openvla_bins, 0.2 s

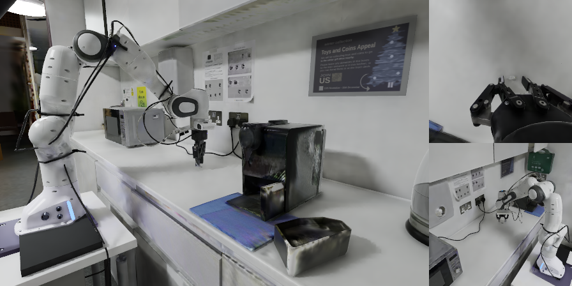R -72 96 1124, -1 98 19, 23 -18 96, 52. Camera 327, 0 -98 -19

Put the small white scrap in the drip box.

128 134 129 128 127 127 152
